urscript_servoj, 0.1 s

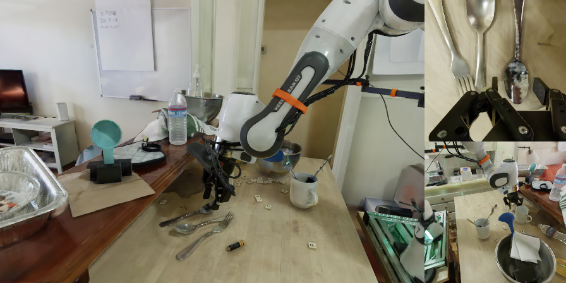R joints -23 20 19 -132 -3 163 129, 584 -24 40, 21 7 -97, 72 -69 11, 55. Camera 407 605 458, 26 -91 -32, -96 -28 3
servoj([-0.3956, 0.3460, 0.3229, -2.2977, -0.0517, 2.8459, 2.2538])
rq_move(96)

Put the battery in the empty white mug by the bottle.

servoj([-0.7032, 0.2545, 0.6639, -2.4690, 0.3591, 2.9568, 1.8858])
rq_move(97)
